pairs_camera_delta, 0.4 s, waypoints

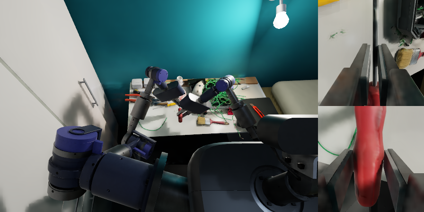R 129 52 991, -53 48 70, 85 30 43, 28. L 121 -18 1038, 52 48 71, 85 -29 -43, 7. Camera 943, 0 -56 -83

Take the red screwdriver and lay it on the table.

R: position x=+0 y=+0 z=+0 rotation rx=+0.1 ry=-0.1 rz=-0.1 grip=-28 | L: position x=+0 y=+0 z=+0 rotation rx=+0.0 ry=+0.0 rz=+0.1 grip=+23
